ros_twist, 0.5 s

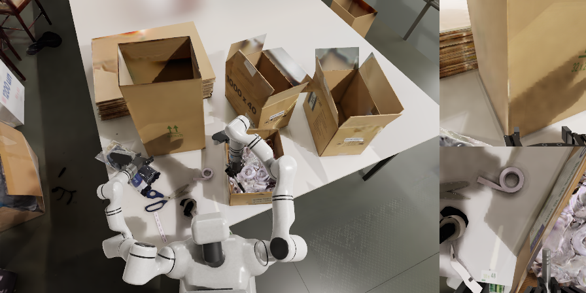R 360 -106 213, -13 2 -99, 44 -89 -8, 10. L 526 318 153, 78 -23 -59, -28 -96 0, 62. Camera -148 -7 1297, 52 -4 -85, -7 -100 0

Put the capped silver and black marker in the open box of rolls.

right_twist: {linear: {x: 0.069, y: -0.079, z: -0.073}, angular: {x: 0.01, y: -0.06, z: -0.20}}
right_gripper: {position: 0.000}
left_twist: {linear: {x: 0.000, y: 0.000, z: 0.000}, angular: {x: 0.00, y: 0.00, z: 0.00}}
left_gripper: {position: 0.062}
